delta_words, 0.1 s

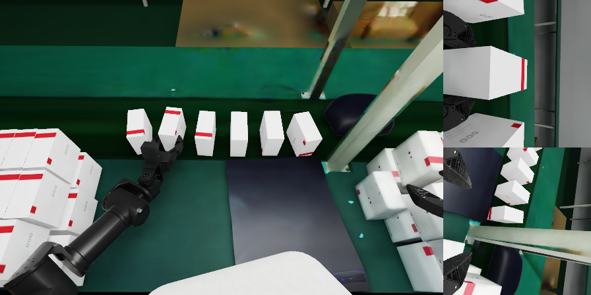R 470 516 215, -28 59 76, 94 -1 35, 92. L -202 785 506, 13 27 95, 99 0 -13, 60. Camera 856, 0 87 50, 100 0 0

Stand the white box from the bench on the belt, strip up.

L right 1 down 2 near 1 tipaway 0 close 11
